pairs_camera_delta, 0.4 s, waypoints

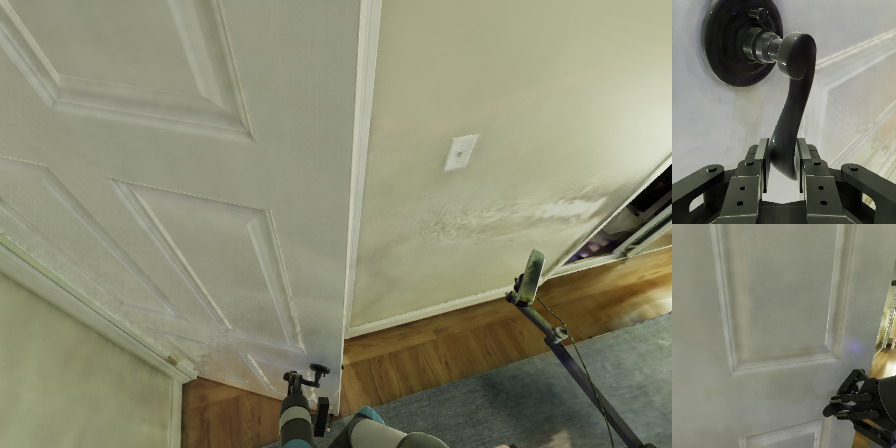R -125 454 931, -17 -15 97, -17 98 12, 18. Camera 1117, 0 -62 -78

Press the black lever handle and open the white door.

position x=-12 y=+26 z=-24 rotation rx=+0.3 ry=+1.7 rz=+2.5 grip=-18
